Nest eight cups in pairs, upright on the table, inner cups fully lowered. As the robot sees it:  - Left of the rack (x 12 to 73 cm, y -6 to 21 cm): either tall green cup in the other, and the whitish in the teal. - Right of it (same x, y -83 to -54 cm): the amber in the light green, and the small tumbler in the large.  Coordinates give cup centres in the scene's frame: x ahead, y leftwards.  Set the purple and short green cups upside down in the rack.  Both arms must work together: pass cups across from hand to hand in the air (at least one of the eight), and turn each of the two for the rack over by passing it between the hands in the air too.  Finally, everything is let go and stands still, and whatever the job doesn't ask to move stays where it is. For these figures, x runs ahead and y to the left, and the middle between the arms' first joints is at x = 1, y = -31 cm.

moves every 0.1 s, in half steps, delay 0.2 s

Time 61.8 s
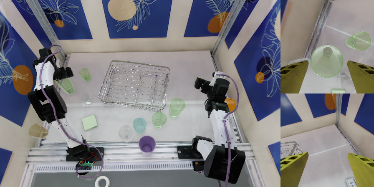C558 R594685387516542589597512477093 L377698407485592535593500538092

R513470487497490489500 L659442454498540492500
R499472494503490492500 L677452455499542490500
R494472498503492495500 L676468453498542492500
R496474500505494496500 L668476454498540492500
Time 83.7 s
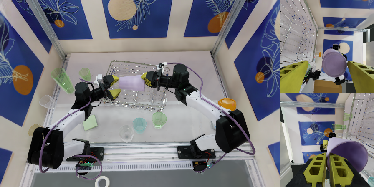C558 R497663377404507526507600499006 L471676378587504550502400505092

L530470505508500498500
L514472509508500498500
L506472509508498498500
R500496500 L504472509508498498500
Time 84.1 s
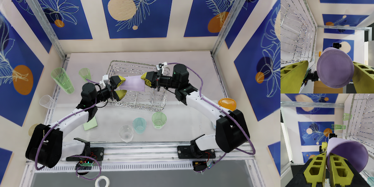C558 R497663377404508526508600499006 L478676377587504549502400505092

R500496500 L504472509508500498500
L502472508508500498500
L502472508508500498500
L503472507508500498500
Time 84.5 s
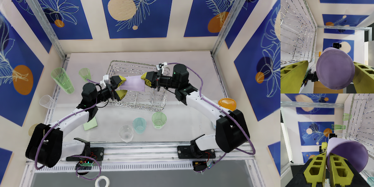C558 R497663378404508526508600499006 L479676377587504549502400505092

L501478506507500500500
L501488503504500500460
R500496500 L500496500502500501460
L498500499502500501460
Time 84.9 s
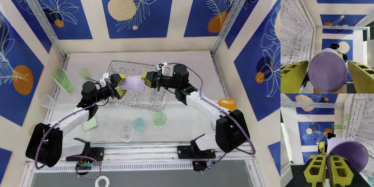C558 R497663378404508526508600499006 L479672378587502550501400502075

L499498497502500501460
L499498497502500501460
L499498497502500501460
hold
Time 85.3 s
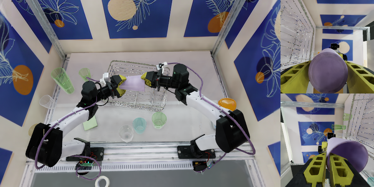C558 R497663378404507526507600499006 L479672379587502550501400503068

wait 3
R500498500499500502535
R500498500499500502535
R500498500499502502524
L500494500
L500492500
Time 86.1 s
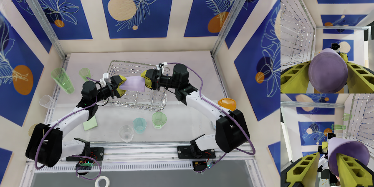C558 R497663378404507526507600499039 L479673378587504550503400503068

L500494500
R502502494500498500500 L500494500
R506504490 L500494500
R518508483498494499500 L500494500
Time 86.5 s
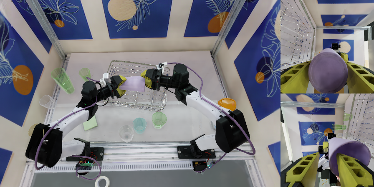C558 R497663378404507526507600499039 L479673378587503550503400502068

R531512477497490498500 L500494500
R563512476499490494500 L502496501501502498490
R588516473499488490500 L502500504501502503490
R590544469499486476540 L502514508500506512490
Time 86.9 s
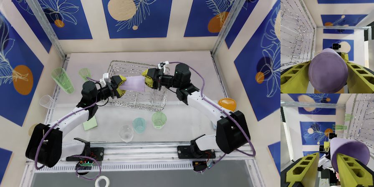C558 R500661378404505526506600501039 L479673378587503550503400502068

R580572463497482463540 L500530512497508519490
R559582462497478456534 L496548521498510537490
R554572463501478453515 L491572525497514550490
R553566458505476451508 L479586541496514566490
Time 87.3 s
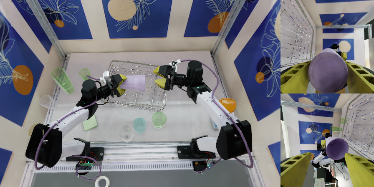C558 R516663378405516527518598507085 L480671379588505548507400498068

R553572453502474447500 L470596547498514579490
R563576445505472439500 L467600548498518589490
R571576440508470432500 L465604544500522597490
R586572438516466418500 L459608550501524604490
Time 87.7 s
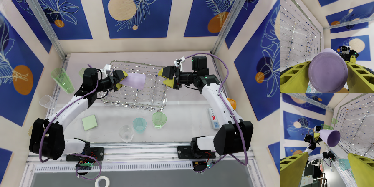C558 R524666377409535523540589521092 L478674389584528545536407490068

R597566436521464410500 L450610556501524612490
R601562434526462403500 L446608560501524614490
R603558435527464401500 L442606558500524616490
R599564440524466402500 L449604555500526613490
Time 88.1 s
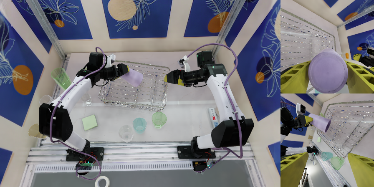C558 R535669375424560525565565539092 L476678402570556545569430480068

R598560446524468406500 L453600556502524610490
R581548450520474420500 L463596562503520596490
R565546453511478434500 L473588566507516582490
R541546453498484454500 L476602542500512559490
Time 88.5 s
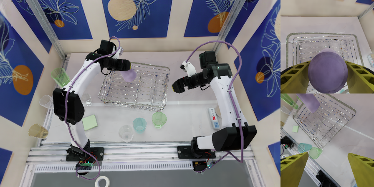C558 R550674372458583535580516558092 L473686418538579548591477466068

R525542457490488470500 L477620514492506540490
R513538461487490483500 L478606493487502525490
R506532464486492489500 L484596485484502514490
R502530466486492491500 L488580485485502509490
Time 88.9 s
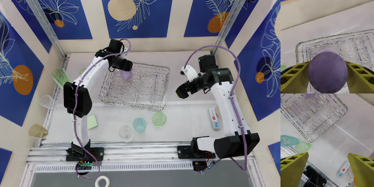C558 R554676370470587538579500561092 L472693424524582551592496462068

R501526468485492493500 L491574485485502509490
R500526467484492495500 L491564485485502509490
R500526467486494496500 L491560485485502509490
R500526467486494496500 L489560484485502509490
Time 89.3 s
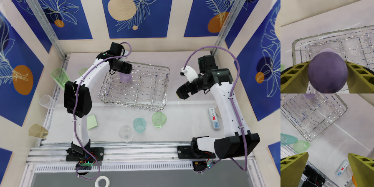C558 R555677370472588538579498562093 L472698424523583550593497462068

R501520472488496497500 L490562482485502509490
R502508482492498497500 L488562481485502509490
R501504491 L489556484485502509490
R500500496 L492538490489502507490
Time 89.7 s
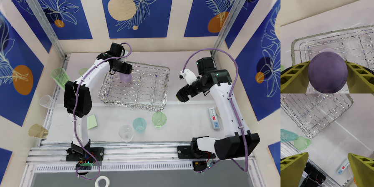C558 R555680367472590533577500564093 L471699423523584549593497462068

L494522494492502505490
L494508491
L495508492
L495508492
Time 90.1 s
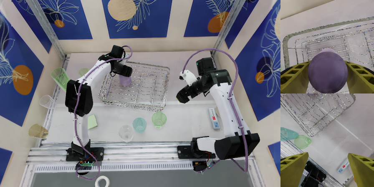C558 R555680366473591531577501564093 L471704423521586546592498461068

L495506492
L495506492
L494506494
L495506492
L495506492
L497506493
L498504496
L499504497
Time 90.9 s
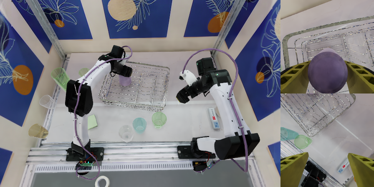C558 R555680366473591531577501564093 L471705422521586546592498461068

L499504497
L499504497
L499504497
L499504497
L499502497
L499504497
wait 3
L498500496497498501526
L497498493496498502526
L496494488492498505523
L498474499497498501500
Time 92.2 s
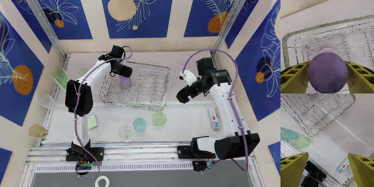C558 R555680366473591531577501564093 L470706421520588543592498461080

L495404508509496496500
L491348514518494495500
L469326504521486492500
L444332488522480495500
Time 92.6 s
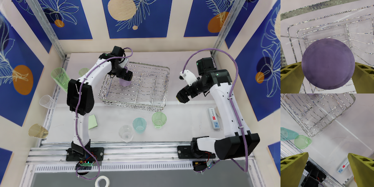C558 R555680366473591531577501564093 L468703416516593533592498461092

L401372466525468494500
L370382458534460491500
L353410445540458490500
L354434446541460491500
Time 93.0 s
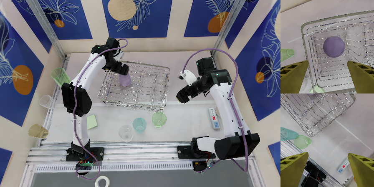C558 R555680366473591531577501564093 L457690410511593534595500470092

L363470454540464492500
L369492460539466494500
L375514469541468495500
L381524475542470498500
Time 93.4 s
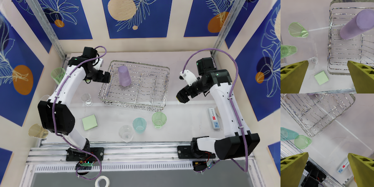C558 R555680366473591531577501564093 L432692393503593538599501490092

L410534493540478499500
L434540511538484500500
L467528526532492501500
L485514531529498499500
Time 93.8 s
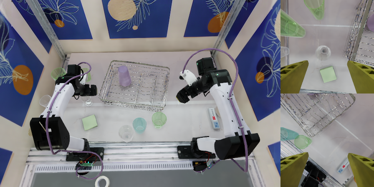C558 R555680366473591531577501564093 L415705381496593537600502506092

L495482542532500501500
L496470545532500501500
L496464545532500501500
L497464543531500500500
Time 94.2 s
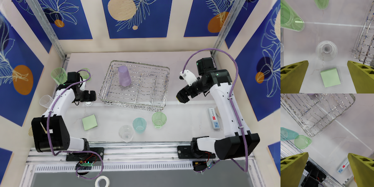C558 R555680366473591532577501564093 L413713378495593535600502509092

L496464540531502500500
L497464538529502499500
L495464537528500501500
L498466534524500499500
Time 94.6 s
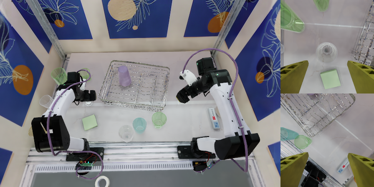C558 R555680366473591532577501564093 L413713379495593538600502509092

L499476528519500500500
L499488521512500500500
L500494512507500500500
L500498507
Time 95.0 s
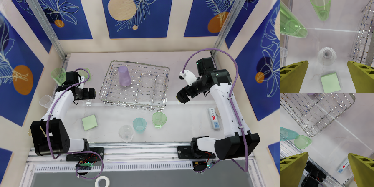C558 R555680366473591532577501564093 L412709383495588547600501509092

hold
hold
hold
hold
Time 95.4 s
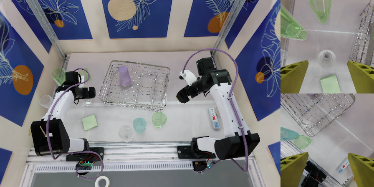C558 R555680366473591532577501564093 L412709384495587549600501509092

hold
L496520507
L492538516503502499500
L494556517
L497566517503502502500
L502560508499502502500
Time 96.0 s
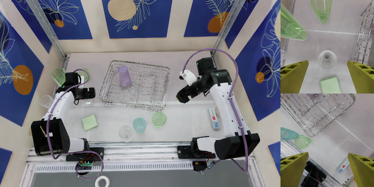C558 R555680366473591532577501564093 L411712384495587550600500510092

L502546501497502501500
L502526504
L501516506
L502514504
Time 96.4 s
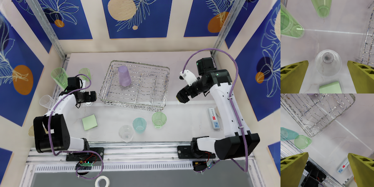C558 R555680366473591532577501564093 L411719384495587549600500509092

L501514503
L502516501
L502516501
L503514499
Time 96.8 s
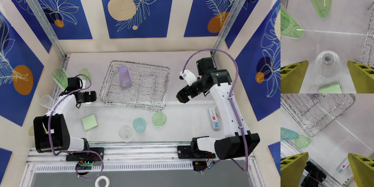C558 R555680366473591532577501564093 L411719384495586550600500509092

L503508499
L502502501500500500460
L502500501500500500460
L503502499500500500460
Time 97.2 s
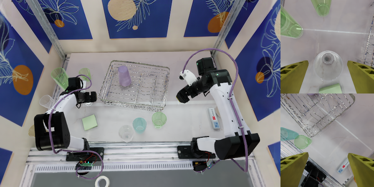C558 R555680366473591532577501564093 L411721384495587548600501509084

L501502498498500499460
L500502500498500499460
L500502500500500500460
hold
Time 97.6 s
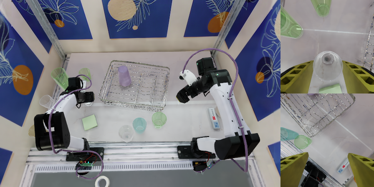C558 R555680366473591532577501564093 L411721385495587549600501509062

hold
L499494497
L499488497
L504476490496502500490
L506464483493504500490
L518438464489514498490
L525410449490522496490
L548396409495542497490
L567396372496556495490
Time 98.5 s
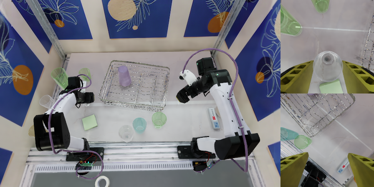C558 R555680366473591532577501564093 L412719382497590544600500506062

L584406345497564498490
L594414339495568497490
L599424347494564498490
L593428355494556501490
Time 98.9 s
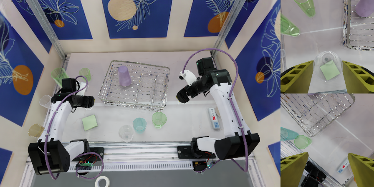C558 R555680366473591532577501564093 L423702364510588546598500478062

L602430375497556501490
L605436389497552501490
L619440409501550498490
L628438427508548495490
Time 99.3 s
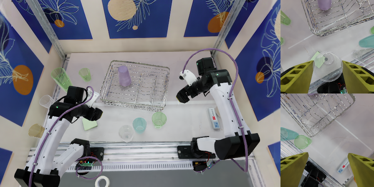C558 R555680366473591532577501564093 L440693347526588540584500446062

L640456432509550494490
L646474436506552494490
L626498454507542493490
L605502472509532486490
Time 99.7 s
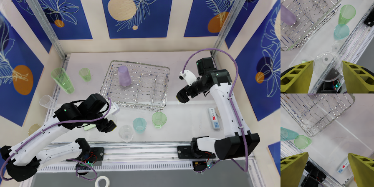C558 R555680366473591532577501564093 L467688329540589522550499413062

L559504492509514486490
L523514498505504492490
L504514500
hold
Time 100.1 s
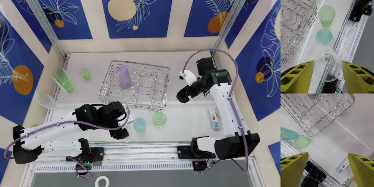C558 R555680366473591532577501564093 L479692325544588516537499407062

L503490502506498494490
L503488502506498494490
L502490501506498494490
L500490504505498496490
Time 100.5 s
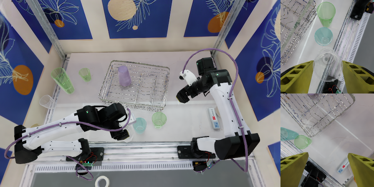C558 R555680366473591532577501564093 L479695324543589516536499407062

L498490503503496495490
L498492503
L499494502
hold
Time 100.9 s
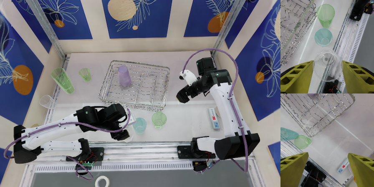C558 R555680366473591532577501564093 L479694324545588518536500407062

hold
hold
hold
L500504504
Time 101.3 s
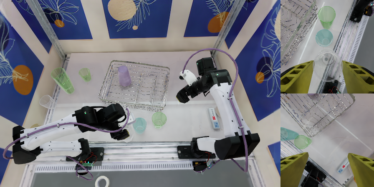C558 R555680366473591532577501564093 L479693325545587518537500407062

L500508507500502500490
L497512508
L497514505
L497508505
hold
